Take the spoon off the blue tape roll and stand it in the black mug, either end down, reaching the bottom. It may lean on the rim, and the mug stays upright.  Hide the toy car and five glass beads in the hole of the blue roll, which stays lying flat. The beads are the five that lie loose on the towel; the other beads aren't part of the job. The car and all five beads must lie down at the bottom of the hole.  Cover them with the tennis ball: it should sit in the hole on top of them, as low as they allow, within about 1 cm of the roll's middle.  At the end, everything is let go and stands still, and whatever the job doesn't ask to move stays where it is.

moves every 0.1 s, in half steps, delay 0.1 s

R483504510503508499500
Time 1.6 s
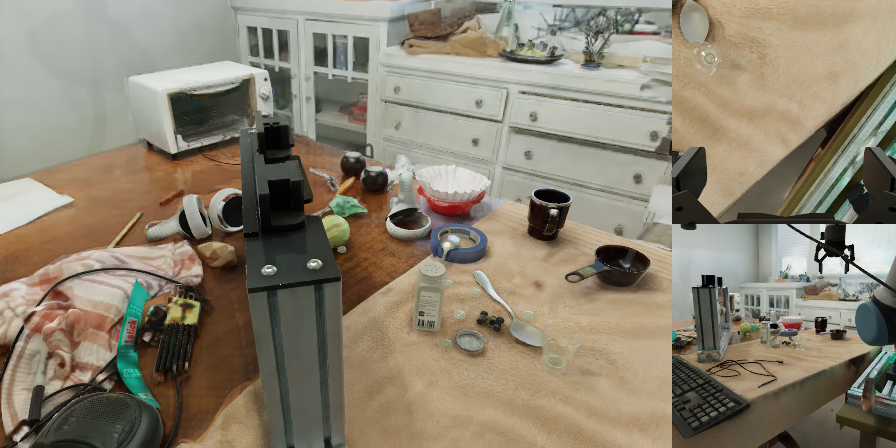C531 R603549358499600498600501503085

R467506520505514498500
R431514544511530496500
R408518560513542495500
R385524574518552493500
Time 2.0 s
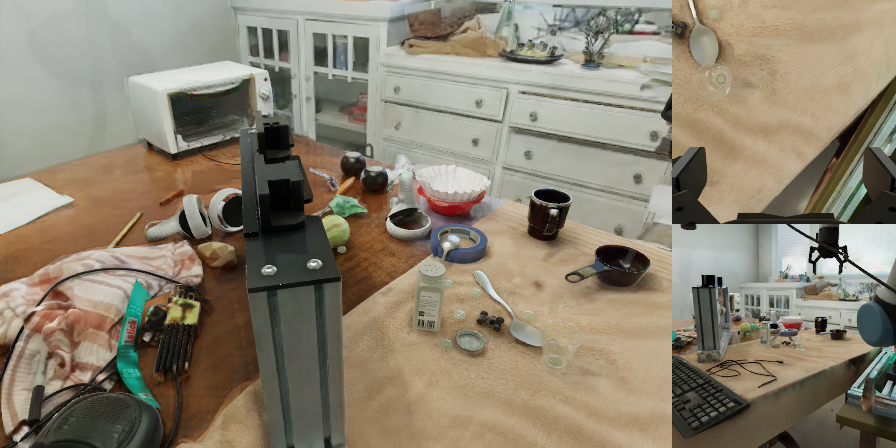C531 R595550363501600503600499492085

R382526575518554493500
R380526574518554493500
R383526573518554493500
R397522564516546494500
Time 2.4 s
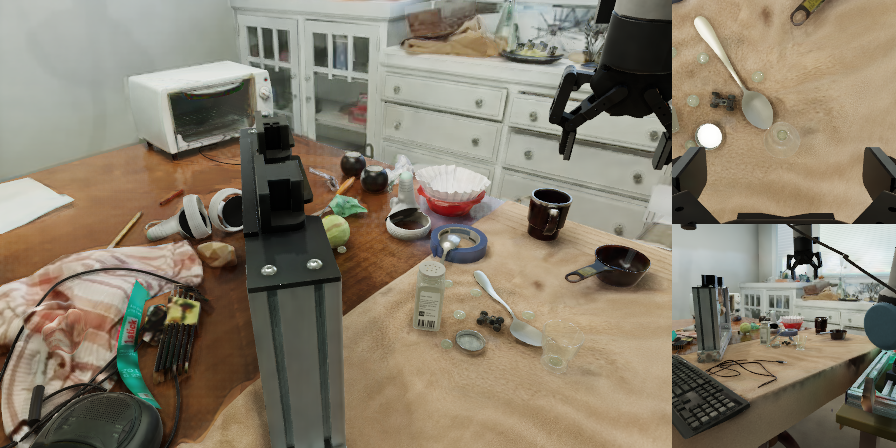C531 R574554377508599513591498459085

R410522555514540493500
R439516539509528495500
R455512528506520496500
R482506512503508499500
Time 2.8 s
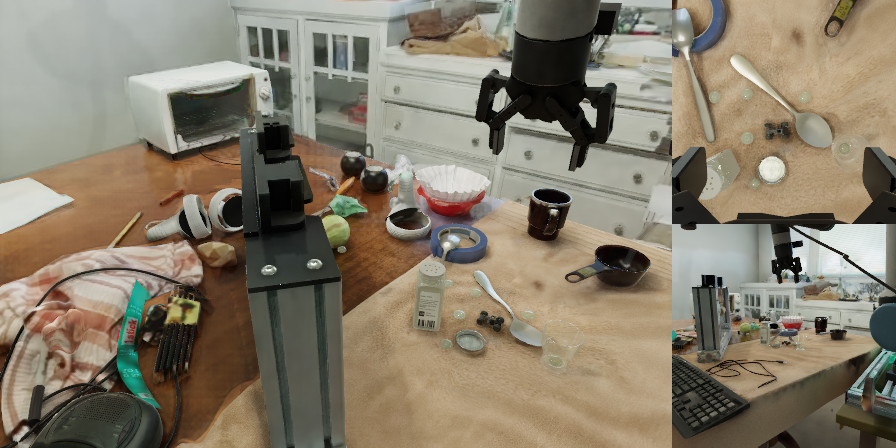C531 R559557386514597519579500439085

R492506503
R501504498
R501504498
R501504498
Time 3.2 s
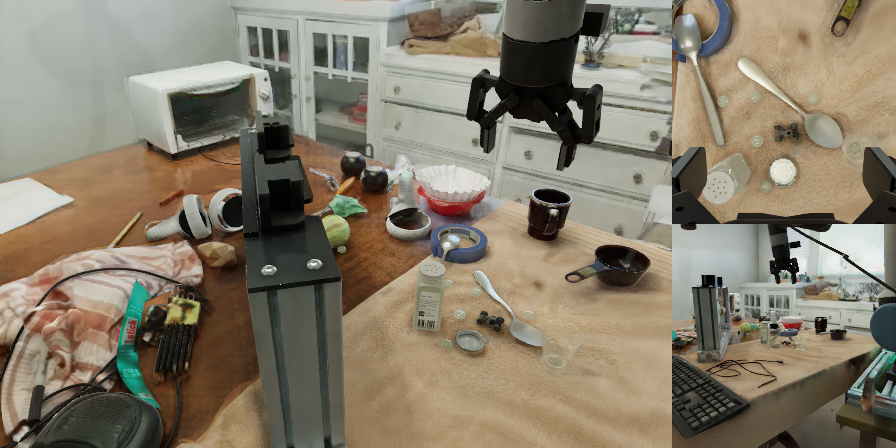C531 R557557387515597519578500437085

R501504498
R501504498
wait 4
R495520511500498500460
R490538524500494500460
R478576549500488500460
R471600566501484498462
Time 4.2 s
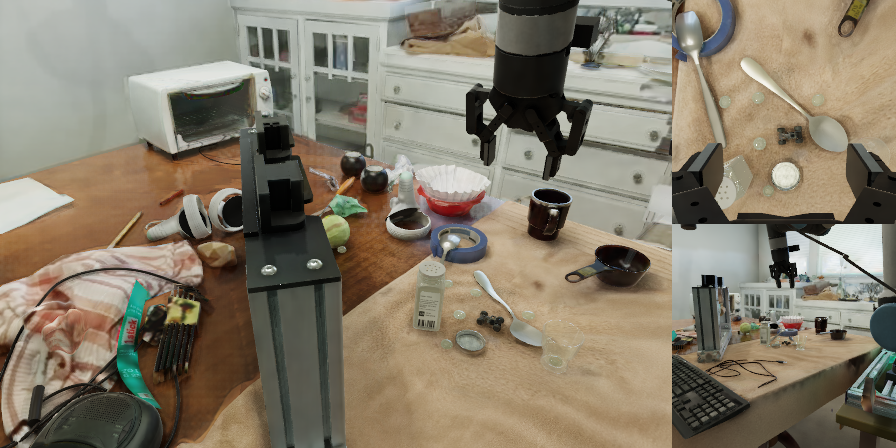C531 R555562390515597519579500439060

R465624581501482498478
R463628584501480498488
R463630584500480500500
R463628584500480500500
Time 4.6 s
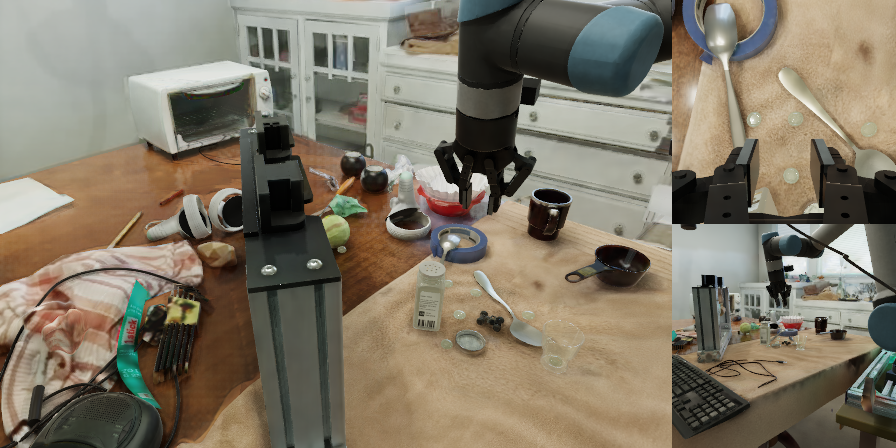C531 R549583404513597522585500448030

R467610575502482501500
R471596566502484501500
R481568542502490501500
R487550529
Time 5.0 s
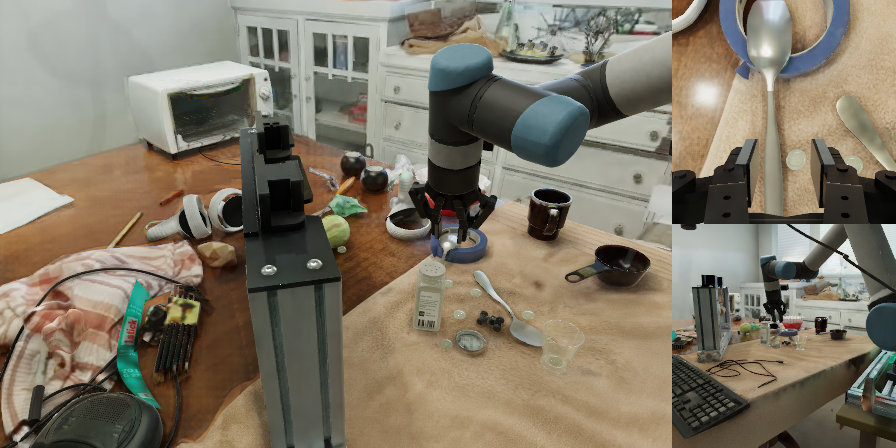C531 R544603416511597523591500458030

R494522513
R496508509
R498498504
R498498504
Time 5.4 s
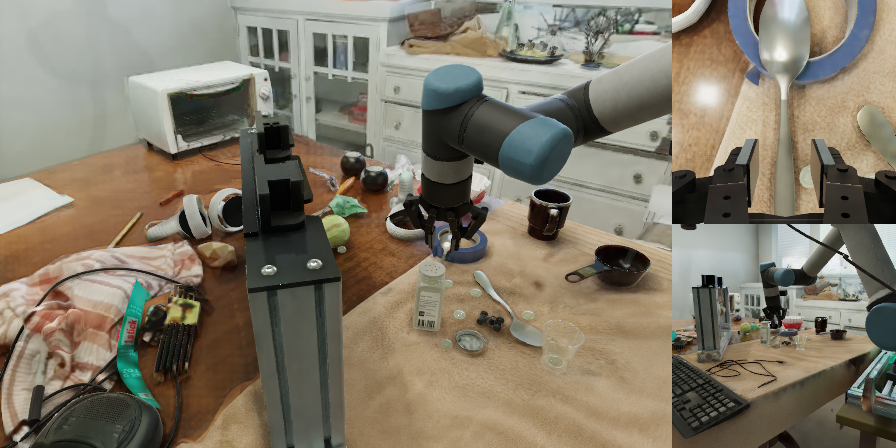C531 R542608418511597524591500459030

R500498504
R500498504
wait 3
R502520501500498500495
R504540502500500500495
R504556502500500500495
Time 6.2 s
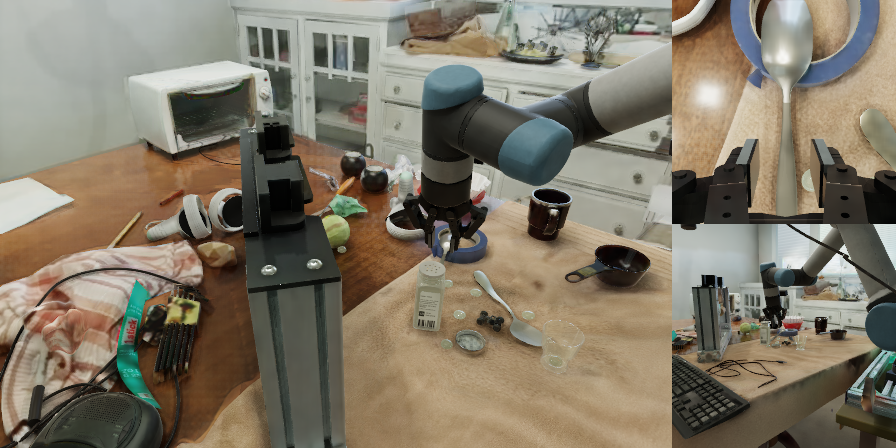C531 R543611419510597524591500459025

R502556501
R501546498
R502536496
R503520497
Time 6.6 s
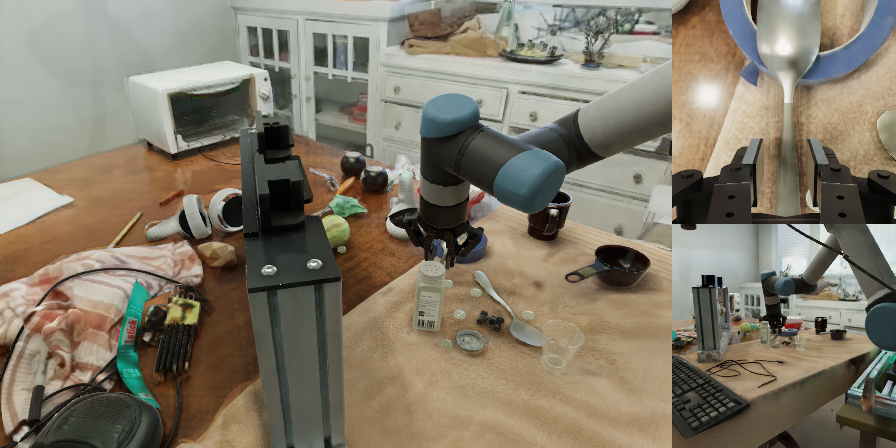C531 R542618419510596524591501459025

R503512497
R502504496
R502504496
R502504496
R501504498
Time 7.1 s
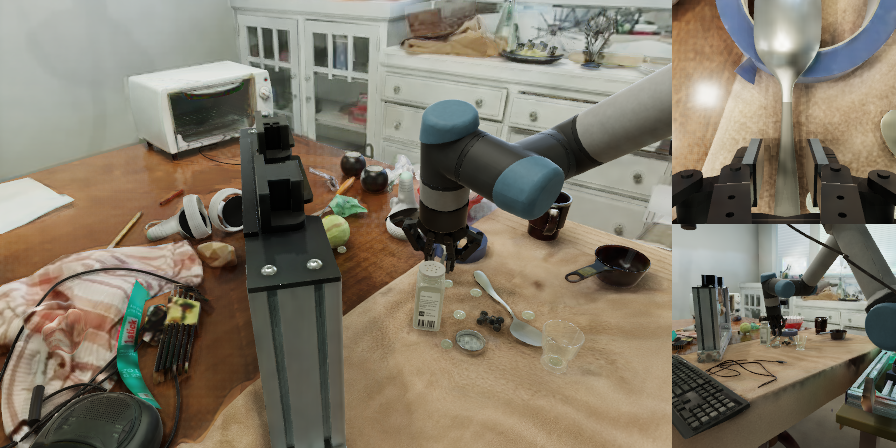C531 R543620419510596524591500459025

hold
hold
hold
hold
R500498500500500500475
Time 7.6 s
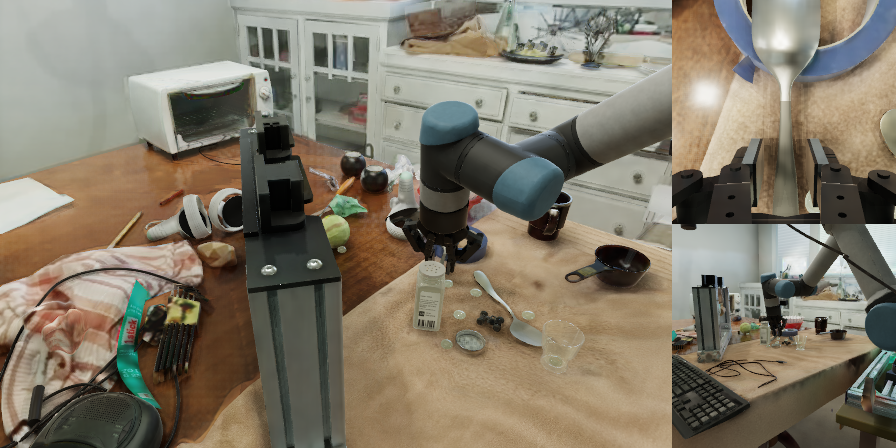C531 R543620419511597524591500459025

R500498500500500500475
R500498500500500500477
R500498500500500500490
R502480501500500500489
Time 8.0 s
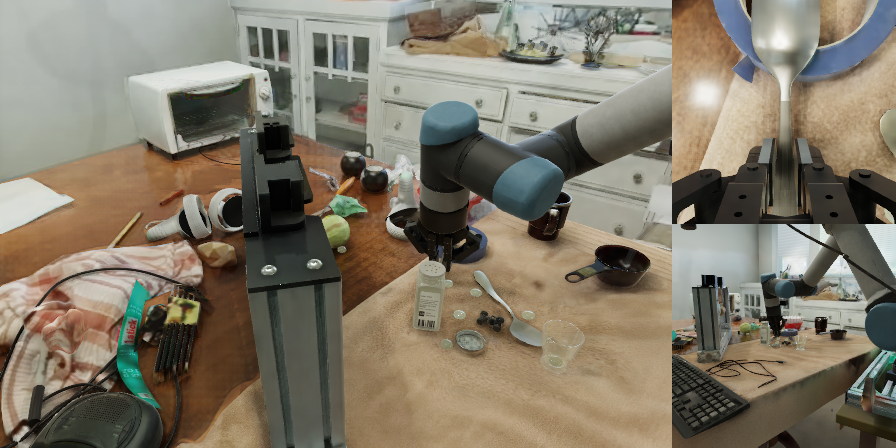C531 R543620419511597524591500459011

R502462501500500500489
R514418508497494501490
R526386516496490500490
R555366533490478502490
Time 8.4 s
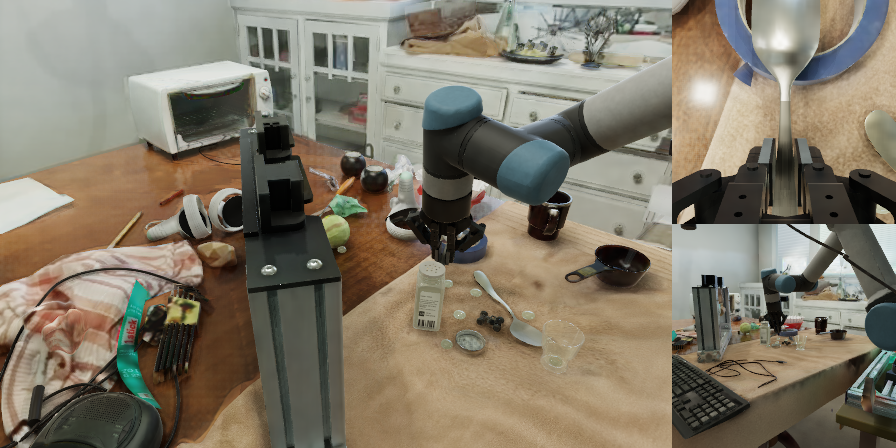C531 R544612419511597523592499460011

R576370546488472501490
R602386560485462504490
R613400567483460504490
R622412569481456505490
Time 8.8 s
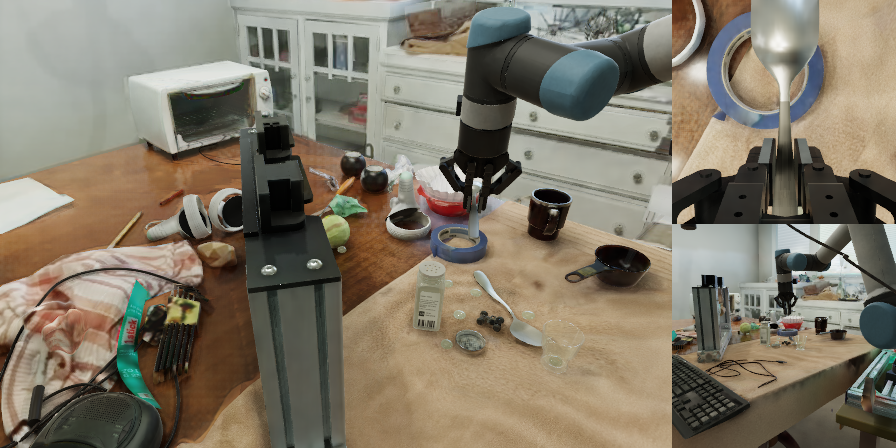C531 R562590429505599514598497482011

R622414571481456505490
R610424562483460504490
R596432555488464503490
R568450539492474503490
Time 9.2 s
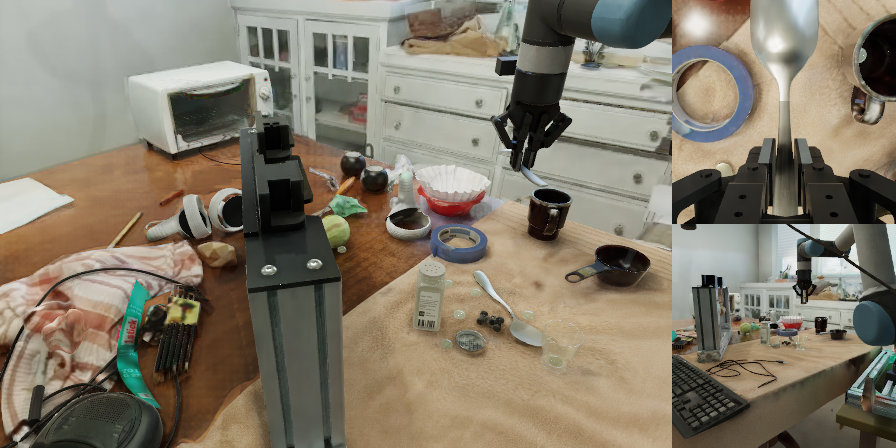C531 R580579439501600504600498504011

R548460530495482502490
R522478514497492501490
R509486508
R501494503
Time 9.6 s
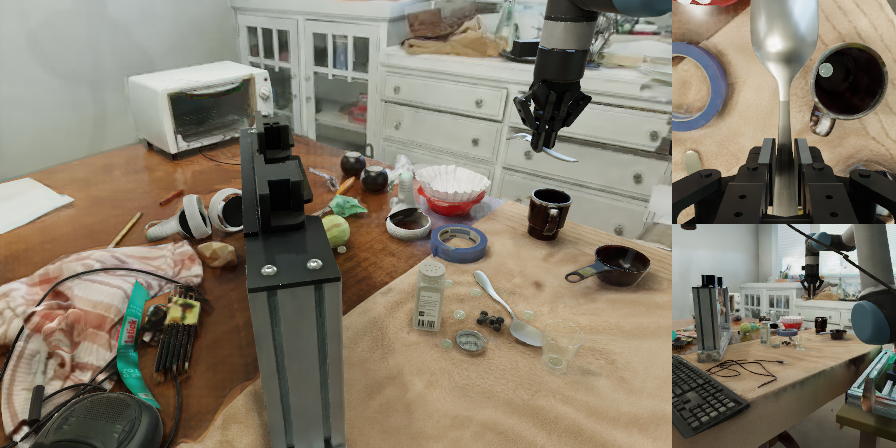C531 R588573443500600500599500515011

R501494503
R501496503
R501496503
R502496501
hold
R510496502490492493490
R519496502480482487490
R537494505458466475490
R550496507445456467490
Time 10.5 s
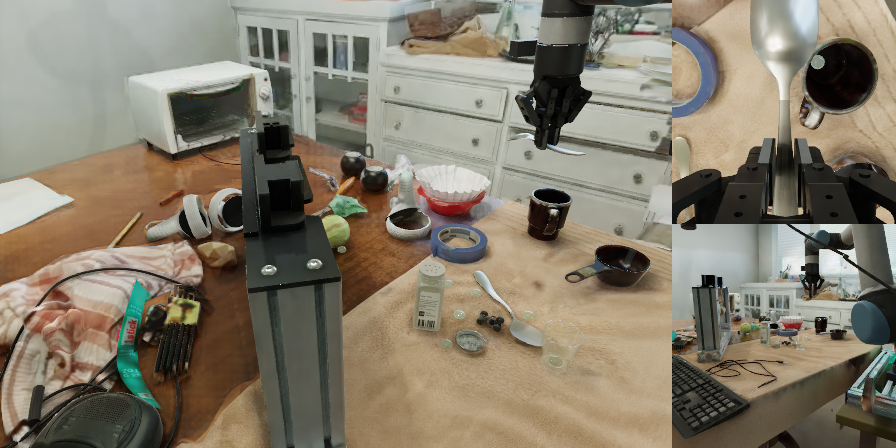C531 R590572443506599492597496522011

R558494508434448460490
R560496509434446460490
R560502509433444459490
R559508511433444459490
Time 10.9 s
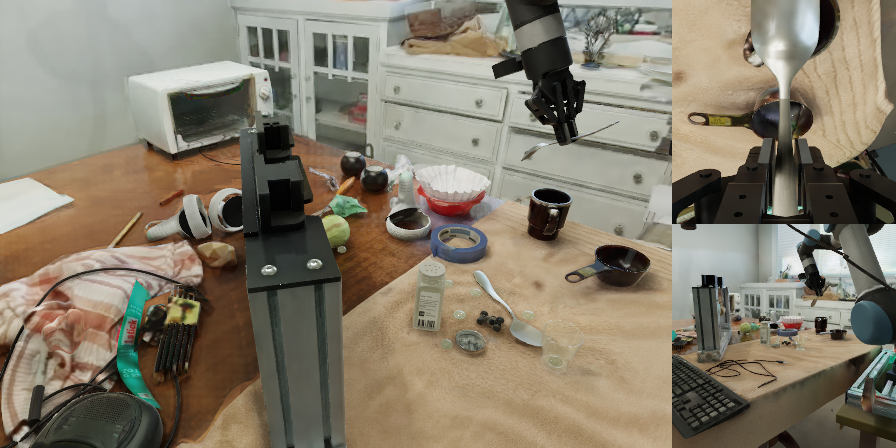C531 R600570445536585461583490554011

R555544509438450462490
R551576507445456467490
R531598503465474480490
R513596499484488491490
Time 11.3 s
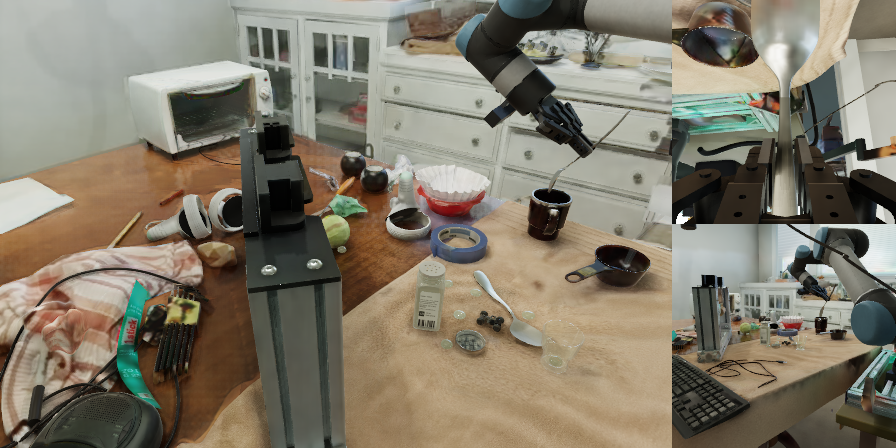C531 R610578446566556450562498579012

R501574498
R499556497
R498538499
R499538497
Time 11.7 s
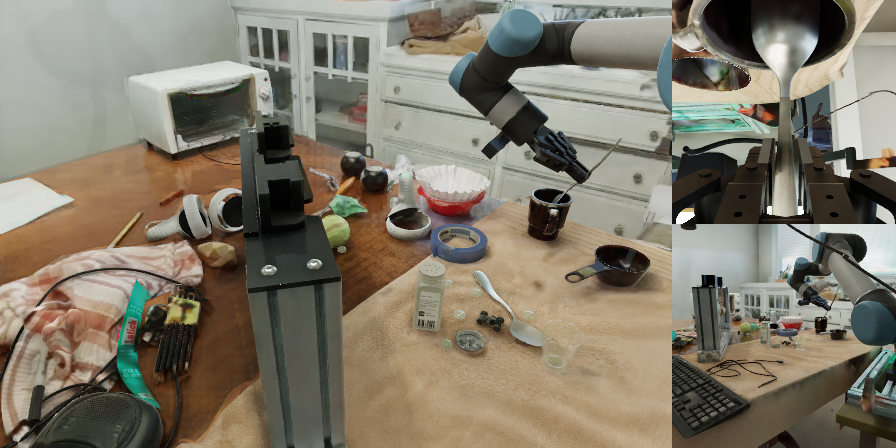C531 R611590446568553450560500580012

R501526498
R501516498
R501508498
R501508498
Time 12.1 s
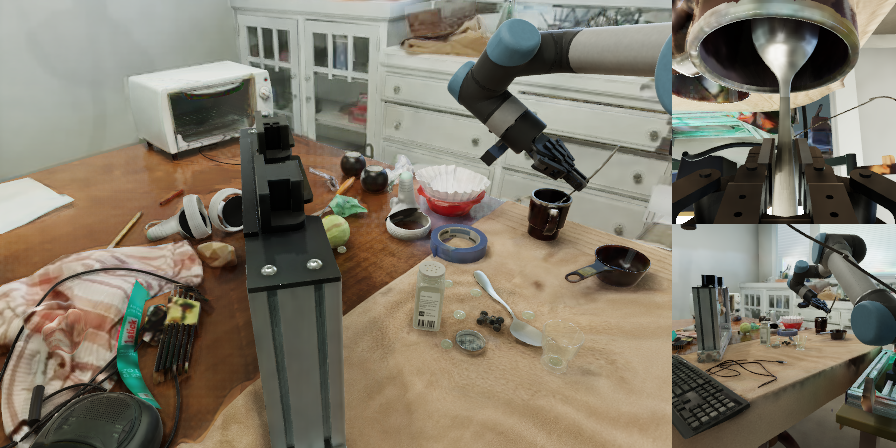C531 R611593446568553450560500580012

R501506498
R500506500
R500504500
hold
hold
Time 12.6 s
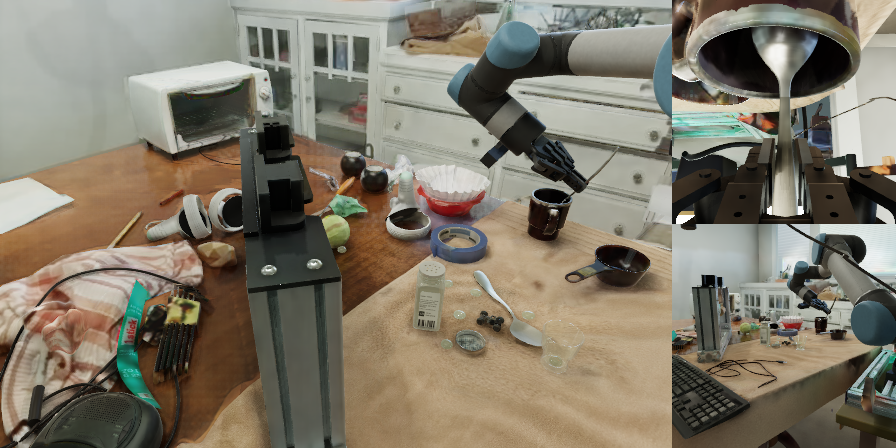C531 R611594446568553450559500580012

hold
R499500497500500500524
R499500497500500500524
R500498500500500500524
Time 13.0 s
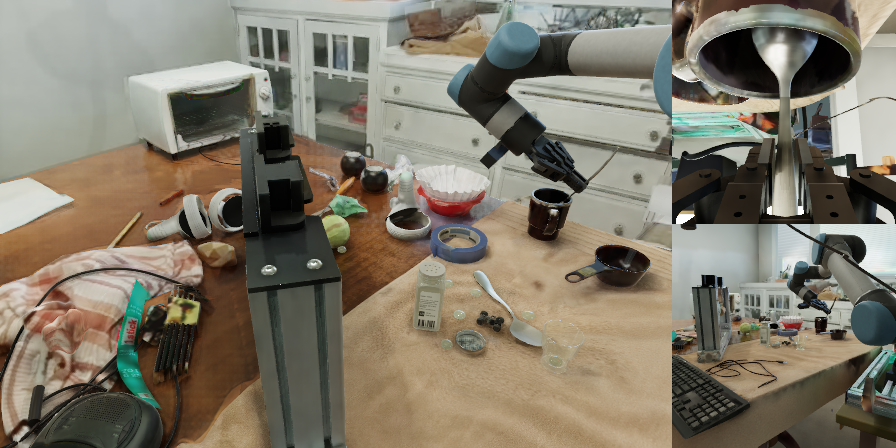C531 R611594446568553449559500580017

R499496502502500501514
R486486511
R471478520
R437466518504498506500
